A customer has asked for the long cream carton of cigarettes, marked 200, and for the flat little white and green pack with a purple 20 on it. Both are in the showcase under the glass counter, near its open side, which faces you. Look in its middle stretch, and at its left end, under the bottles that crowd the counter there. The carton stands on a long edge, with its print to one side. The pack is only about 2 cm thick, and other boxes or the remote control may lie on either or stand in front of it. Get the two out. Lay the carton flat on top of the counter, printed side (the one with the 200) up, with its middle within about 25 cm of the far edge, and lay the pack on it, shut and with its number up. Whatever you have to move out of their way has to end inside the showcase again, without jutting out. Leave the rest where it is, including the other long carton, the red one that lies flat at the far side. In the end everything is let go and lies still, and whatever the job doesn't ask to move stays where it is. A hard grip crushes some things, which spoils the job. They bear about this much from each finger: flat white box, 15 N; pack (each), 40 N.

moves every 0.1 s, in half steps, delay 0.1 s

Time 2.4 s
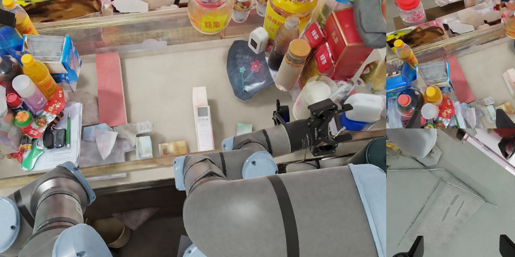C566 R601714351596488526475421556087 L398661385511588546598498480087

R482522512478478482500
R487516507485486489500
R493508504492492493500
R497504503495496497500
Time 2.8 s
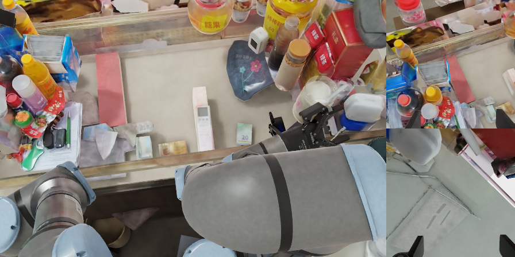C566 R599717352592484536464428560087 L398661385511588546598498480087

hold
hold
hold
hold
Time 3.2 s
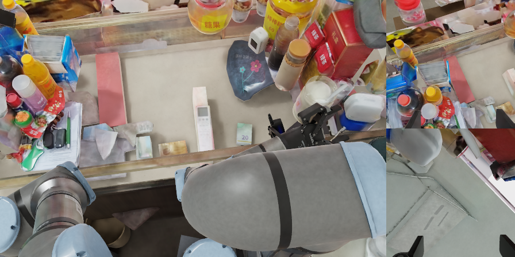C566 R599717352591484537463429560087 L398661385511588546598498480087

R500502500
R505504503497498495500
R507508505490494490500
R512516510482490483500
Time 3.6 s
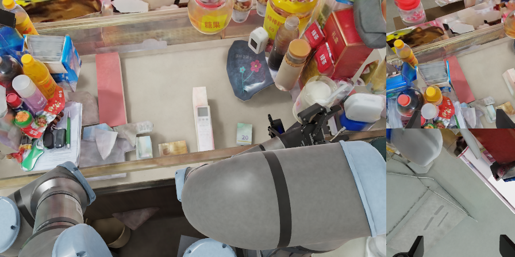C566 R599717353591483538462430560087 L398661385511588546598498480087

R515526511475484479500
R517542515466480475500
R517560515459476472500
R515582513453472473500
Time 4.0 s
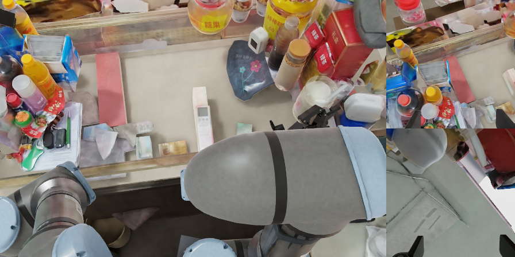C566 R601720354587479546452441565087 L398661385511588546598498480087

R510604508448466474500
R502628500442462478500
R492652490439460482500
R480674476438456489500
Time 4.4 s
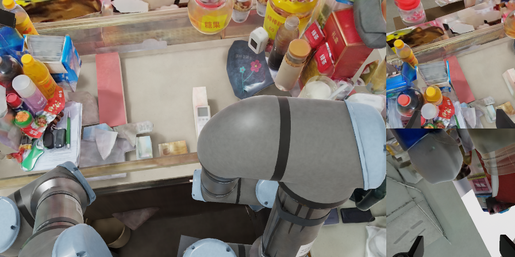C566 R602733356577482562437462568087 L398661385511588546598498480087

R467690462440456496500
R454698446441454502500
R439700433445456510500
R426694422450456515500
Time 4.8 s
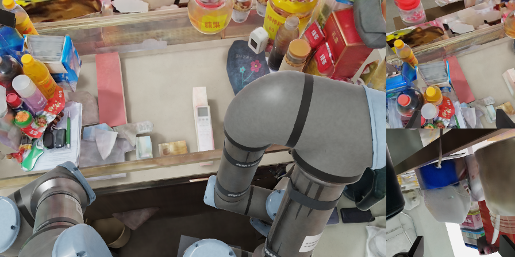C566 R599756351563499577424480562087 L398661385511588546598498480087

R417682416455458520500
R410666415462462522500
R411644417468466523500
R414620424474472522500
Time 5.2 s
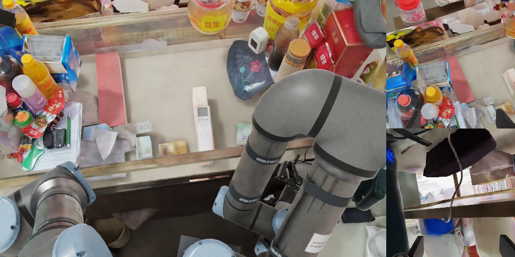C566 R589777342549519585416484552087 L398661385511588546598498480087

R427594436479478519500
R443566453485484515500
R463540469490490510500
R478522482495494505500
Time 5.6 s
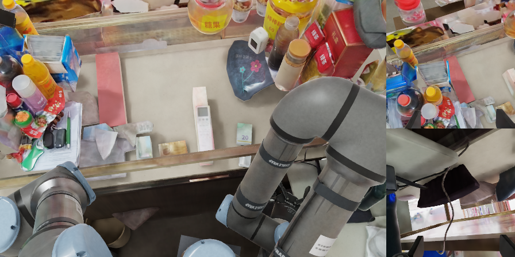C566 R581788335539529587413481545087 L398661385511588546598498480087

R488512490
R495506495
R497502497
hold
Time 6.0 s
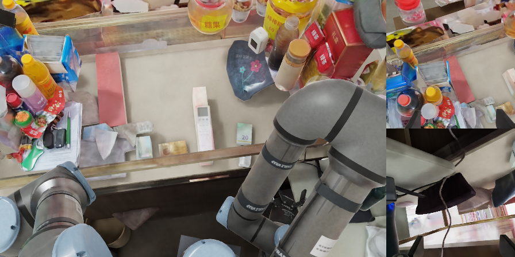C566 R579790333538530588413481544087 L398661385511588546598498480087

hold
hold
hold
hold
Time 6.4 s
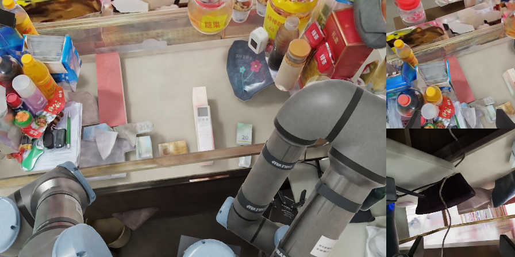C566 R579790333538530588412481544087 L398661385511588546598498480087

R486502513500492498500
R445512549499472494500
R384526588498442490500
R312540624501410484500
R249548635503384477500
R287540605504402481500
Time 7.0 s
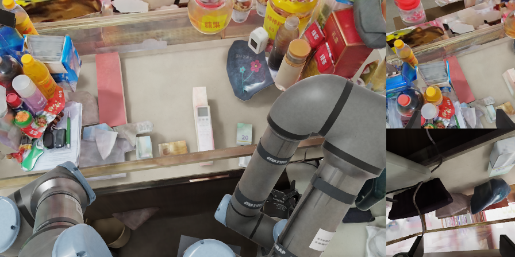C566 R564793345515529594403486520087 L398661385511588546598498480087

R260540584510394478500
R254538556514394479500
R258536535516396480500
R297530519515414485500
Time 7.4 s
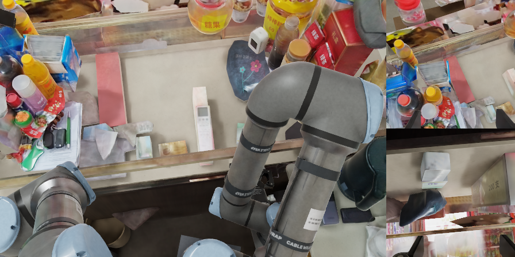C566 R535798355475526593403495475087 L398661385511588546598498480087

R360520505510440490500
R416512499507464494500
R457506499503480497500
R480504500502490500500
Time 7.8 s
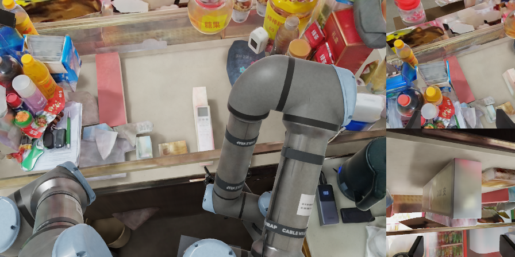C566 R518800355454524586412501452087 L398661385511588546598498480087

R490502502
R494502501
hold
hold
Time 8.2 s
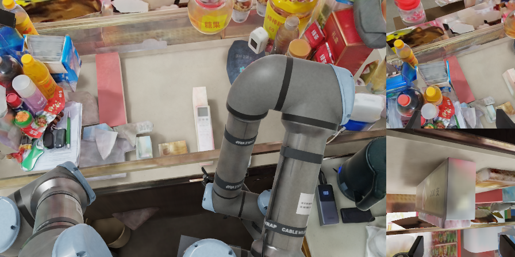C566 R517800355452523584413501450087 L398661385511588546598498480087

hold
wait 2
R498500509500504500500
R493500516500508500500
R489502523498510500500
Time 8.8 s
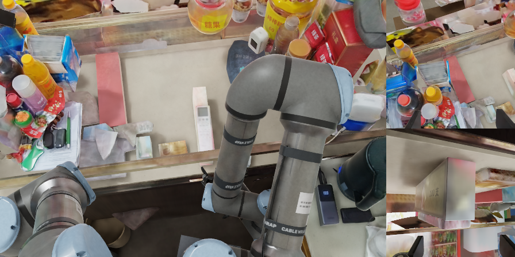C566 R517800356452523585413501451087 L398661385511588546598498480087

R485502528498512500500
R482502530498512500500
R482502530500512498500
R482502530500512498500
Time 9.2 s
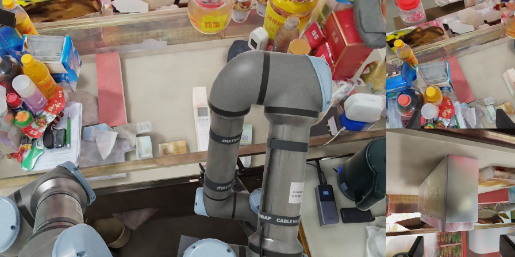C566 R515801360457524587411500455087 L398661385511588546598498480087

R482502530500512498500
R484502532498514500500
R487502534498514500500
R489502527498512500500
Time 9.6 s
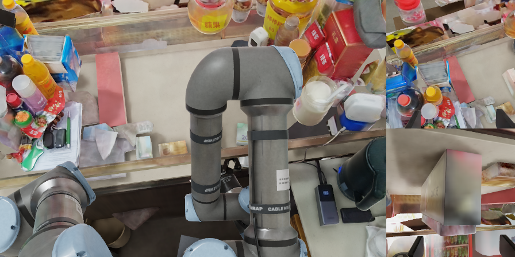C566 R513801364461524589408501460087 L398661385511588546598498480087

R493504526498512500500
R497504525498512498500
R498504521500510498500
R501504522500512498500
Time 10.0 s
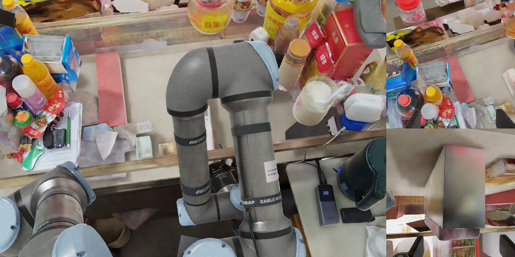C566 R512801367466525591406501465087 L398661385511588546598498480087

R500504520500512500500
R500502520498512500500
R499502516498510500500
R501502516498508500500
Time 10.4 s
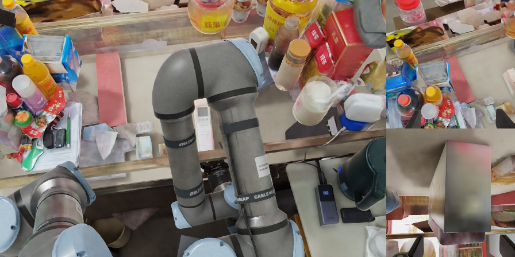C566 R512802370471525592405501469087 L398661385511588546598498480087

R501502516498508498500
R501502516500508498500
R499500516500508498500
R499500516500506500500
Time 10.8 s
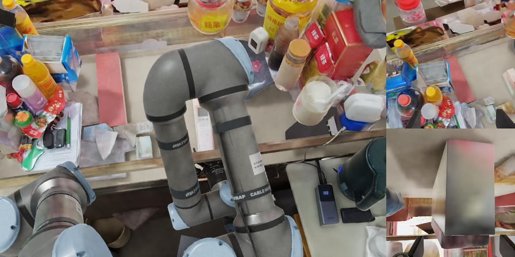C566 R512802371474526593404501473087 L398661385511588546598498480087

R499500513
R500500508500504500460
R499500506500502500460
R501498504500502500460
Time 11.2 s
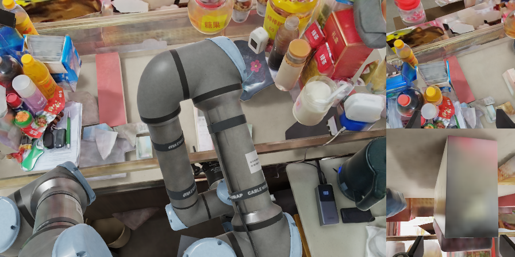C566 R512802373476526593403501475087 L398661385511588546598498480087

hold
R500498502500500500460
R500498502500500500460
R498500500500500500460
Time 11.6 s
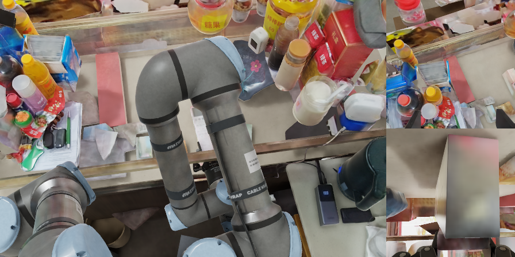C566 R512802373476526593403501475049 L398661385511588546598498480087

R498500500500500500460
R500500500500500500460
R500500500500500500460
hold
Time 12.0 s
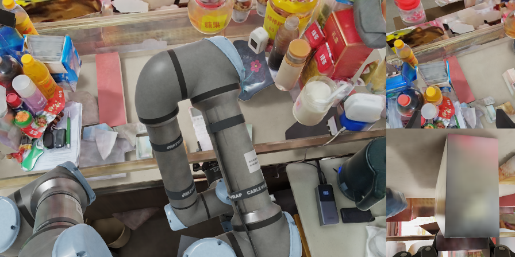C566 R512802373476526593403501475049 L398661385511588546598498480087

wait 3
R505490493502496502490
R510482488506492501490
R510482488506492501490
R508484490504494501490
R507490492
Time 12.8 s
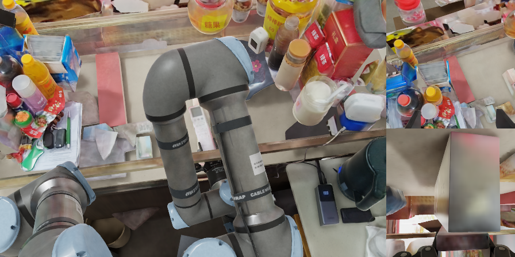C566 R513801372473524593404501472049 L398661385511588546598498480087

R503494497
R502496498
hold
hold
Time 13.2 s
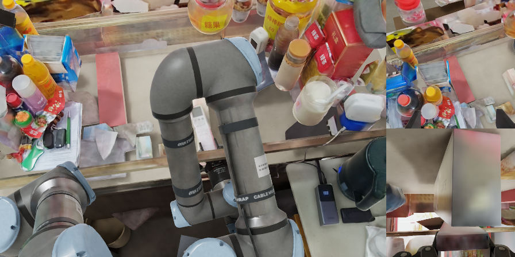C566 R514800371473524593404500472049 L398661385511588546598498480087

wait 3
R522502508500506500490
R582506519500524500490
R665512528500548500490
R747514527500572500490
R717512521500562500490
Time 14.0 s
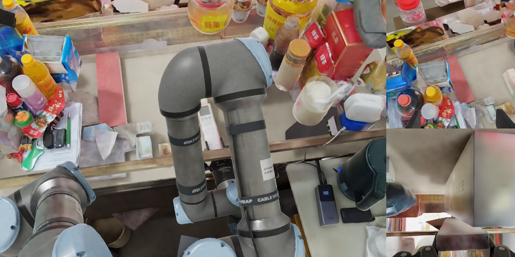C566 R525801374484524596401501484049 L398661385511588546598498480087

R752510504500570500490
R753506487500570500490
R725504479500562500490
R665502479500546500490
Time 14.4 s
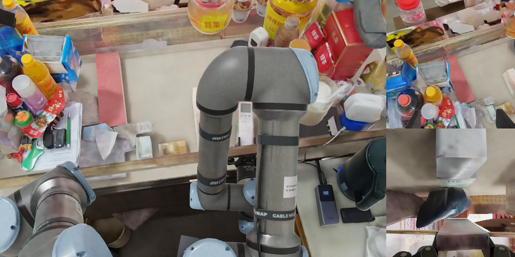C566 R555802374512524596401501513045 L398661385511588546598498480087

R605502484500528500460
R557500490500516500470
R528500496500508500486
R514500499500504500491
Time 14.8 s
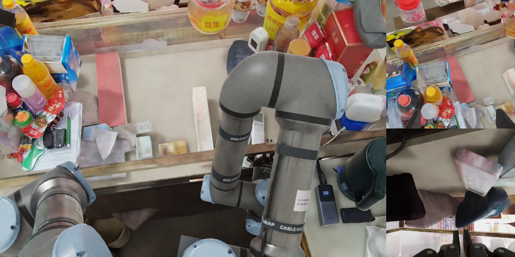C566 R568802372524524594403501524008 L398661385511588546598498480087

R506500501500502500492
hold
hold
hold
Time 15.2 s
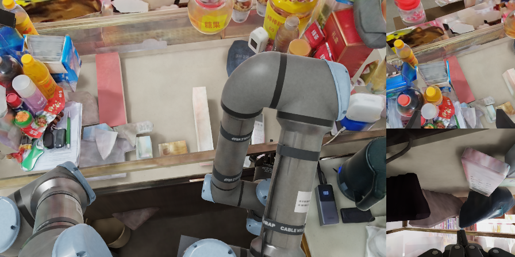C566 R569802372525524594403501525000 L398661385511588546598498480087

hold
hold
R495508505496494509540
R494516509492490518540
R491524514487484527540
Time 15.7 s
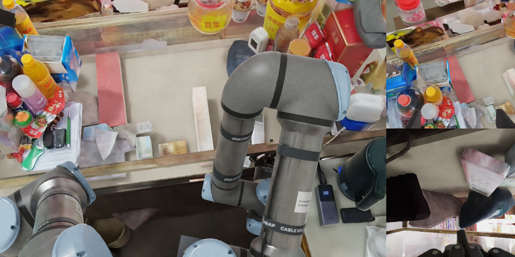C566 R568802372523525594403499524000 L398661385511588546598498480087

R491530516486482532540
R490532519485480534540
R490532519485480536540
R490532519483480534525
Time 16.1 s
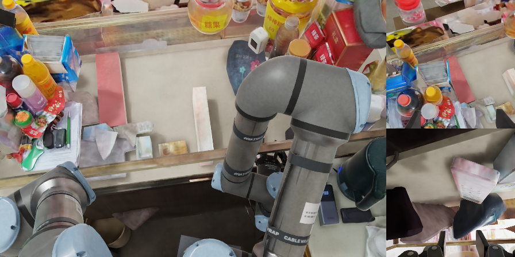C566 R567806375512533593402488517040 L398661385511588546598498480087

R490532519481480535524
R490532519480482531520
R490532521478482529509
R490530521477482527500
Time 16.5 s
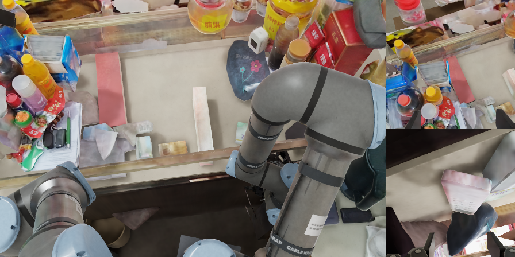C566 R566811377500542591404476511064 L398661385511588546598498480087

R492530520477482527500
R492530520477482525500
R492528518479484525500
R493524514482486520500
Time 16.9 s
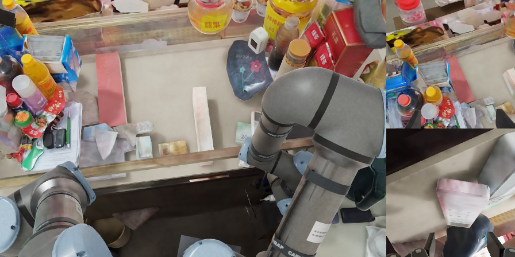C566 R565814380488550586406466507064 L398661385511588546598498480087

R492524510485490515500
R491524508488492513500
R491524508490494510500
R491524506493496508500
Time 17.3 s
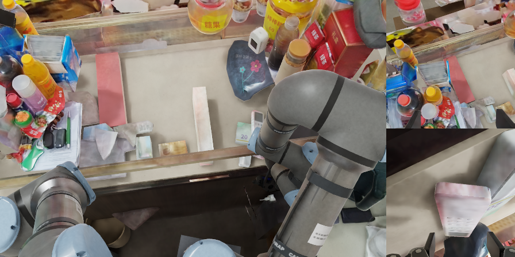C566 R564817381481554582408460505064 L398661385511588546598498480087

R491522504495496505500
R491520504
R490518502
R490516502
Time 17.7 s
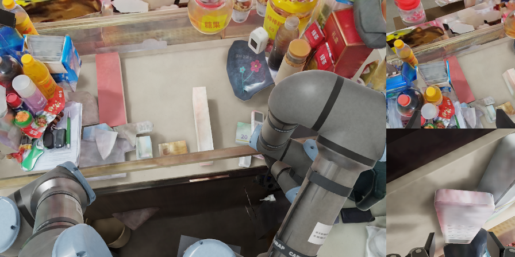C566 R563819382479555581409458504064 L398661385511588546598498480087

R492514500
R492514500
R494512499
R496510499500500500460
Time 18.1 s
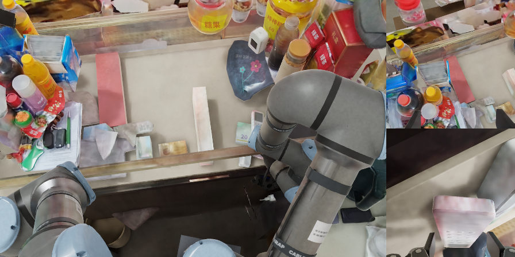C566 R562820383479555581409458504064 L398661385511588546598498480087

R498508498500500500460
R498506498500500500460
R498504498
R498504498500500500460
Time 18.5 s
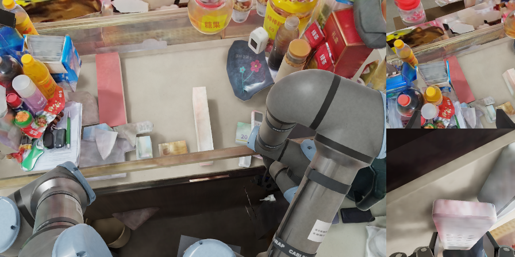C566 R562821383479555581409458504048 L398661385511588546598498480087

R498504498500500500460
R499504496498500500460
R499504496498500500460
R499504496
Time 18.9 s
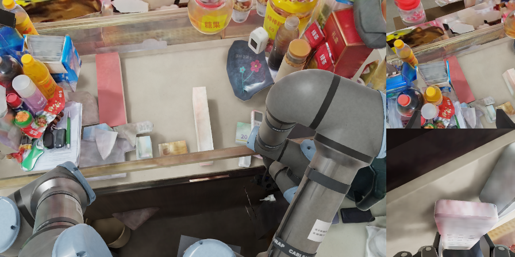C566 R562821383479554581409458504048 L398661385511588546598498480087

R499504496
R499502496
R499502496
R503498495498502490490
R505492497498506480490
R510488498498508470490
R512482499496510464490
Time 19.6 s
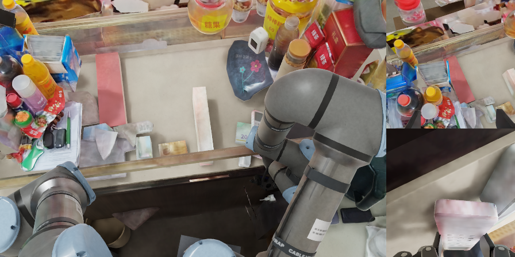C566 R562821382482556581407463506048 L398661385511588546598498480087

R511482502498508470490
R509486502500504480490
R504490501499502488490
R502494502501500494490
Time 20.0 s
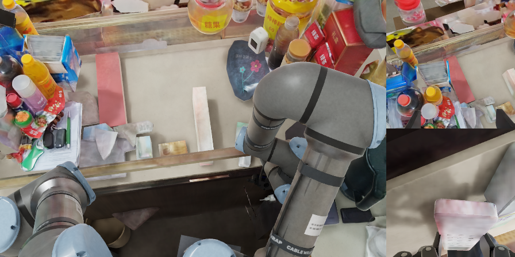C566 R564819382491559581404474509048 L398661385511588546598498480087

R502496500
R502496500
hold
hold
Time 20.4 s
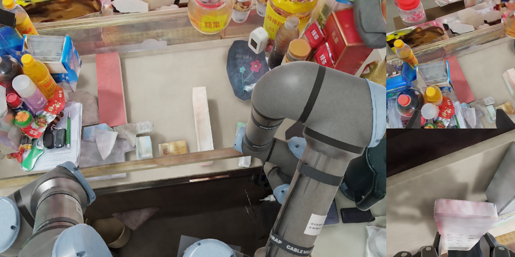C566 R564819382492559581404475509048 L398661385511588546598498480087

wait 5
R509502502498506488490
R517504504497514474490
R526508507494518462490
R530510506494522454490
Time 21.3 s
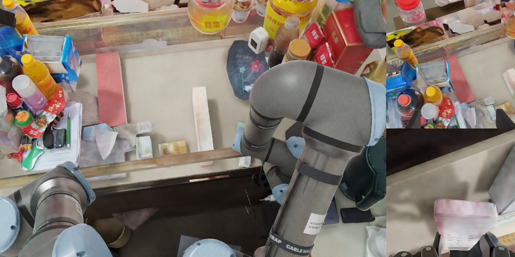C566 R565819383498560580403481512048 L398661385511588546598498480087

R528518506493520459490
R526522505495516466490
R517524504497510476490
R510526500497506486490
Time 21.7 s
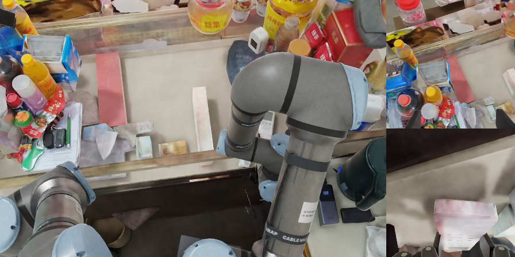C566 R569821384514560578402497520048 L398661385511588546598498480087

R506520499498504492514
R502514500499502496513
R502508500500500498513
R500504500500500500513
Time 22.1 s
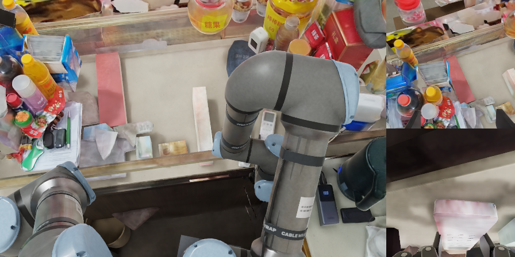C566 R569823384517560578402501521048 L398661385511588546598498480087

R500504500500500500513
hold
hold
hold
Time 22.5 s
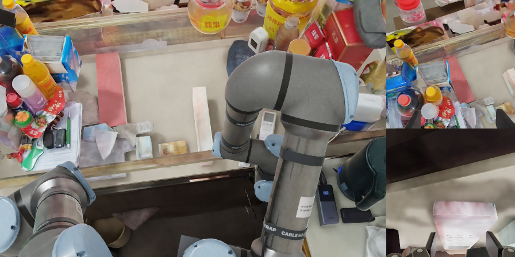C566 R569824384517560578402501521062 L398661385511588546598498480087

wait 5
R498490490
R496482482502500500500
R495478477
R494472473506500499500
R495472468506500499500
R495472468508500498500
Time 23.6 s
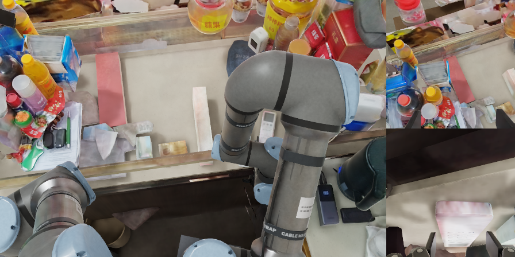C566 R569821381517559579402501521062 L398661385511588546598498480087

R495474468508500498500
R495476468508498498500
R494478471508498498500
R494480473508498498500
